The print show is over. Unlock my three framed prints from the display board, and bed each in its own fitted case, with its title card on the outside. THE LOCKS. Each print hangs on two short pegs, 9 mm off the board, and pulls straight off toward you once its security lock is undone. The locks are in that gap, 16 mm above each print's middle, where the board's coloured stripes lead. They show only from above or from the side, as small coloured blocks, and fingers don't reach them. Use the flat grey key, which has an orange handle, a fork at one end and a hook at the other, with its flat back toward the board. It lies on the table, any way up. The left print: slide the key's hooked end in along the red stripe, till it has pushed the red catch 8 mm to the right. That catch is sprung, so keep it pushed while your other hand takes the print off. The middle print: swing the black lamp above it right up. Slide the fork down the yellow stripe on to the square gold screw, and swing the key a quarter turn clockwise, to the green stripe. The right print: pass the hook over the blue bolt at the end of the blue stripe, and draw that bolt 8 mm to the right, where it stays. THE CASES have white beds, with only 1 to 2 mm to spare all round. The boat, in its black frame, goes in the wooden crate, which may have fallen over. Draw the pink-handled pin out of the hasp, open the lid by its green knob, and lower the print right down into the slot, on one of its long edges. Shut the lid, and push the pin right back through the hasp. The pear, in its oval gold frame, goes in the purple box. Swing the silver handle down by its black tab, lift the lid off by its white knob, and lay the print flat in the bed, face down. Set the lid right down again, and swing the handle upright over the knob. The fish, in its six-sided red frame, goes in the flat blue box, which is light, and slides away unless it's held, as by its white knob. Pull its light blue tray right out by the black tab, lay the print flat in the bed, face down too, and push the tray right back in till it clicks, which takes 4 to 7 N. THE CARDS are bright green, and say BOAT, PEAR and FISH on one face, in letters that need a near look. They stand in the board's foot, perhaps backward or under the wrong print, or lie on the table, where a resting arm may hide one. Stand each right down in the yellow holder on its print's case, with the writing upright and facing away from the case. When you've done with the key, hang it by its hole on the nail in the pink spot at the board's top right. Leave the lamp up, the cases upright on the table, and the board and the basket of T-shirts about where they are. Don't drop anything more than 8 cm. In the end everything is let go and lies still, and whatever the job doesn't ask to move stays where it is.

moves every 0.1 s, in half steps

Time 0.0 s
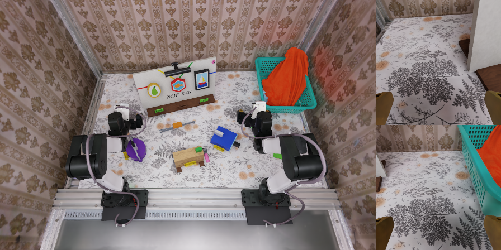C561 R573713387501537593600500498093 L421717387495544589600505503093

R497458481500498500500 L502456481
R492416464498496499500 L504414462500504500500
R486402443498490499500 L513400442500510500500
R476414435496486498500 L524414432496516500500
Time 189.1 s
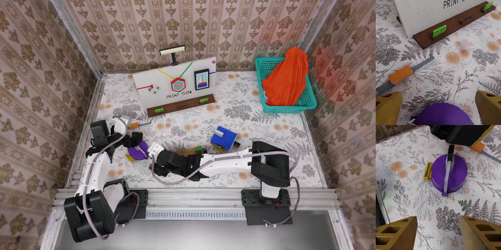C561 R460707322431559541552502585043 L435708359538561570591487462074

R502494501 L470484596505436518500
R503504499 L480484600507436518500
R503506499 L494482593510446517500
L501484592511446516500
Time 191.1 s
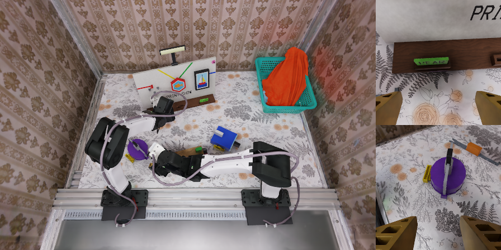C561 R460707322430558542552502585043 L461722389488576564598497521074

L478506534514488513500
L479504539515490511500
L478500540517490510500
L480494539517490510500
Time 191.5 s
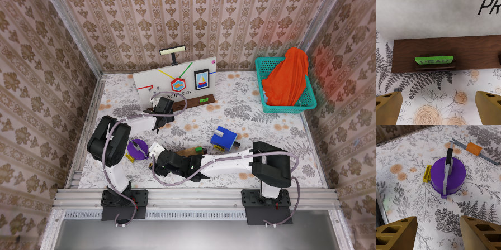C561 R460707322430558542552502585043 L460725390487577562597498523074

L486490537520492509500
L489490535520492509500
L487490534517492510500
L486492531517492510500
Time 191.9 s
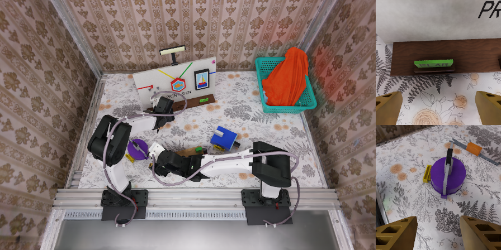C561 R460707322430558542552502585043 L460725391486576563597498523074

L485490528516492509500
L489484526516494507500
L491482520513494506500
L492488512509496504500
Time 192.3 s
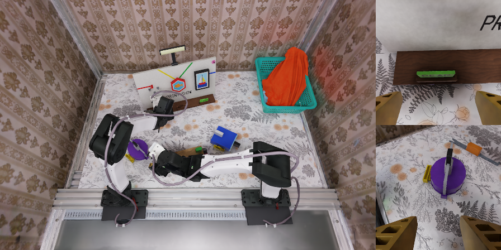C561 R460707322430558542552502585043 L459724394483572567597500525074

L495494507
hold
hold
L501504498
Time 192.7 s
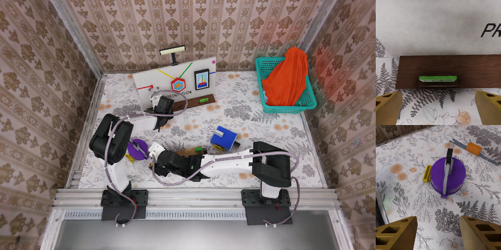C561 R460707322430558542552502585043 L458723395481570568596500526074

L502504496
L502504496
L502502496
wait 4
L499510506
L497518512
L495522517
L499514517
L504504519
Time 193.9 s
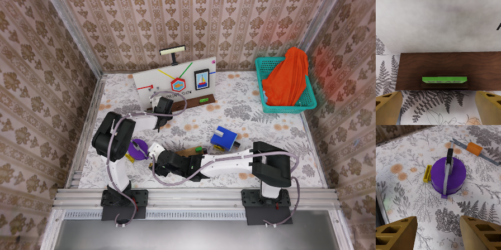C561 R460707322430558542552502585043 L456727395479572566596503527074

L507500523502504495500
L505504524502504495500
L504508521
L506512520
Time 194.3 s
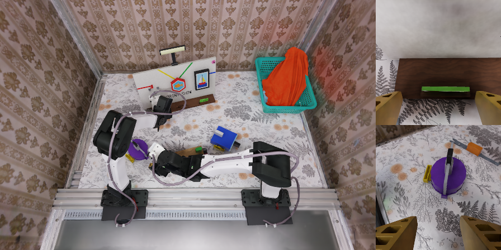C561 R460707322430558542552502585043 L456729398479571567596502528074

L511506516502504496500
L511500514502504495500
L511496509502504495500
L511496509502504495500
L509496509502504495500
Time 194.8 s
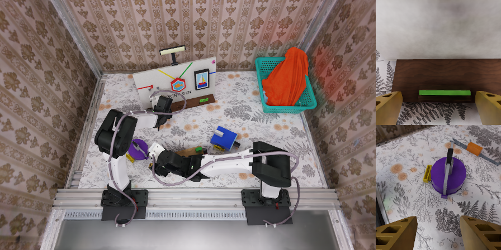C561 R460707322430558542552502585043 L456729398479571567596502528074

L509496509502504495500
L508498508
L507498505
L505500502
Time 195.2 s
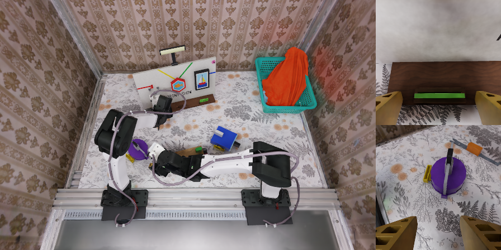C561 R460707322430558542552502585043 L457729399482571568596500526074

L502500501
hold
hold
hold
L498502499499500502462
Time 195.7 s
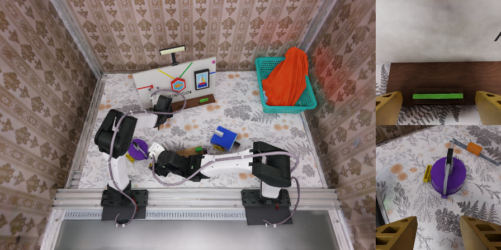C561 R460707322430558542552502585043 L457729399482571568597500526065

L498502499499500502462
L498502499499500502480
L498500499499498502492
L498500499500498500492
L498500499500498500492
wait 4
L499482497
L501464498
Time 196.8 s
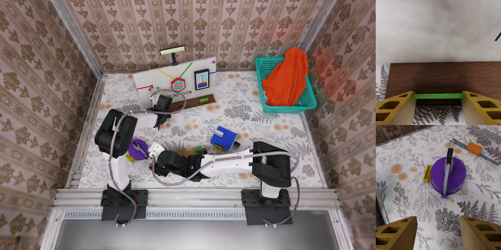C561 R460707322430558542552502585043 L457729400482572568597500526045

L491440491500502500490
L480416485500506500490
L458414471502512496490
L439424455500518496490
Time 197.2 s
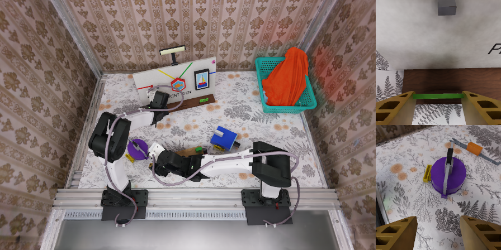C561 R460707322430558542552502585043 L453720399483571569597499525045

L428452440497526497490
L453484444492524499490
L465490445493530497490
L468484444496534494490
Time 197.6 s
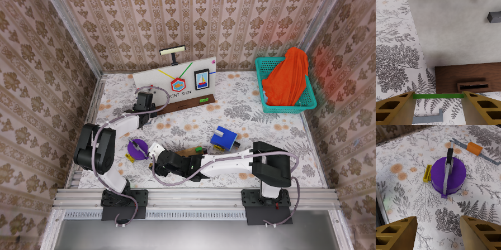C561 R460707322430558542552502585043 L442716392488573568598499518045

L456478432497538492490
L450470430500540491490
L461472426500544491490
L471484417497550492490
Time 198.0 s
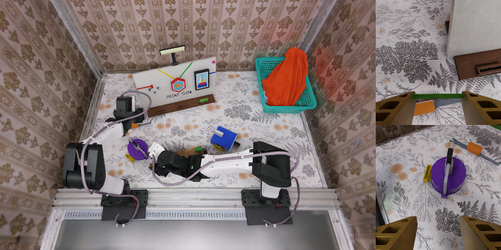C561 R460707322430558542552502585043 L430711384498572569600496508045

L494494434494542493490
L499498429495544491490
L498500420495548491490
L490500408496548489490
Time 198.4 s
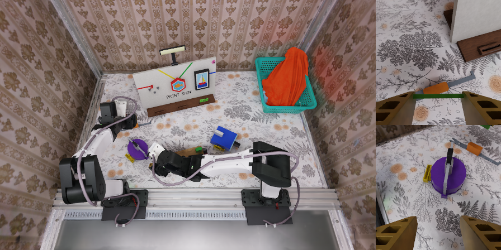C561 R460707322430558542552502585043 L422710376509573568600493494045

L491496402497552488490
L506500398495558487490
L519504403496556485490
L530506397497558483490
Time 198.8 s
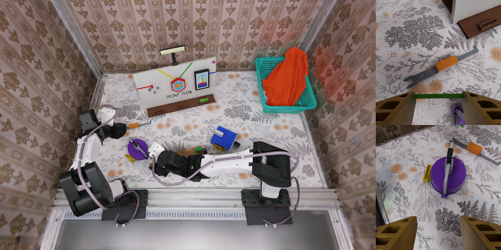C561 R460707322430558542552502585043 L415710364521575563597491479045

L536502394499562482490
L537496407501554483490
L548494406502556481490
L557492405504558480490
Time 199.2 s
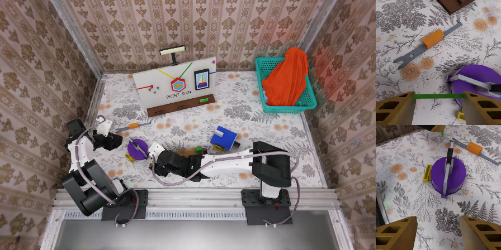C561 R460707322430558542552502585043 L414712352535576555591488460045

L555492415504550480490
L567498414502548477490
L575496420502546477490
L573496423502540475490
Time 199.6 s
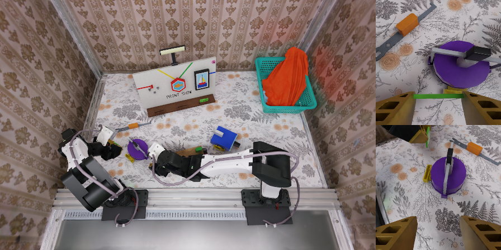C561 R460707322430558542552502585043 L416714341546576546581486443045

L570496430502534475490
L563506447501524474490
L558512462499516473490
L553514473498508475490
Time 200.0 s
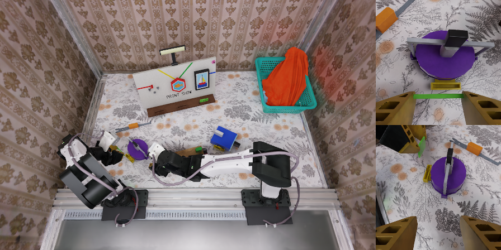C561 R460707322430558542552502585043 L419716336552575540574484434045

L546506479499504478490
L541504486503502479490
L535504489504502482490
L535508491504502482490
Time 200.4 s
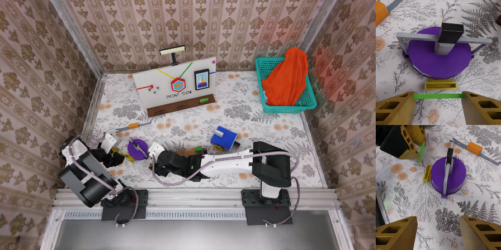C561 R460707322430558542552502585043 L420718335554575539573482434045

L534510493504500482490
L534508493504500482490
L534502493505500483490
L534496493505500483490
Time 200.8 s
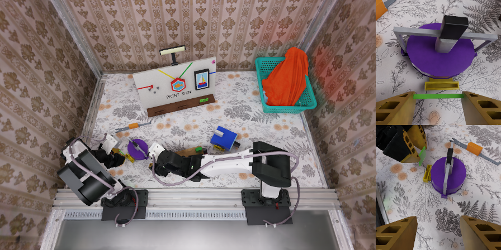C561 R460707322430558542552502585043 L420721335554575539573482434045

L534494493504500482490
L535492491504500482490
L535492491504500482490
L532490492503500484490
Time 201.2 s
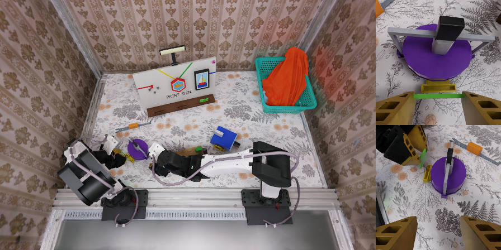C561 R460707322430558542552502585043 L422721334556573539572480434045

L524488495503500488490
L517490497501500492490
L511492494
L507494494
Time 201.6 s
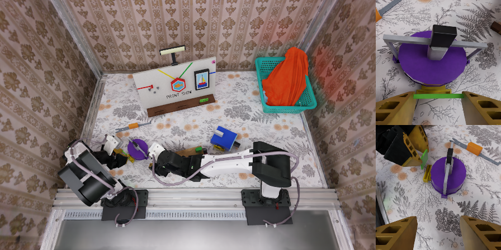C561 R460707322430558542552502585043 L424720334559570541572479434045

L504496495
L502500496
hold
hold
